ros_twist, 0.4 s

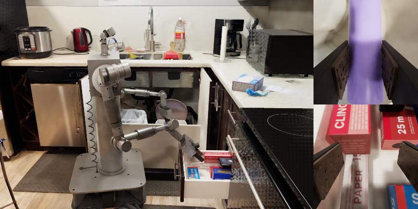R 519 -244 485, 72 -12 -69, -17 -98 0, 59. L 452 523 375, 20 -1 -98, 34 -94 7, 27. Camera 25 -1707 1390, 14 93 -34, 99 -14 0

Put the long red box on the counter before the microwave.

right_twist: {linear: {x: 0.019, y: -0.003, z: -0.011}, angular: {x: -0.01, y: 0.01, z: 0.00}}
right_gripper: {position: 0.057}
left_twist: {linear: {x: 0.002, y: 0.010, z: -0.190}, angular: {x: 0.00, y: 0.00, z: 0.00}}
left_gripper: {position: 0.016}
